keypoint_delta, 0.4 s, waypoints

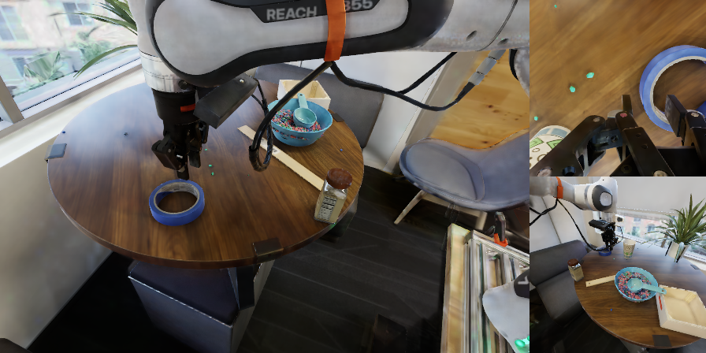R -112 340 386, 2 100 -1, -35 0 -94, 36. Camera 400, 6 67 74, 100 -10 0

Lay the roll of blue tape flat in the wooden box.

R503529495496501506493501498
